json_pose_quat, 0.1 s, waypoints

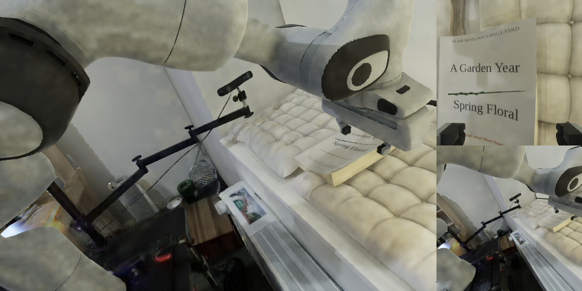R 693 32 118, -4 22 -97, 19 -96 -23, 77. Camera 413 -374 445, -2 90 -43, 91 -17 -39
{"arm": {"position": [0.693, 0.032, 0.118], "rotation": [0.113, -0.989, -0.095, 0.010], "gripper": 0.077}}

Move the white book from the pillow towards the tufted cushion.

{"arm": {"position": [0.690, 0.032, 0.118], "rotation": [0.107, -0.990, -0.095, 0.011], "gripper": 0.078}}
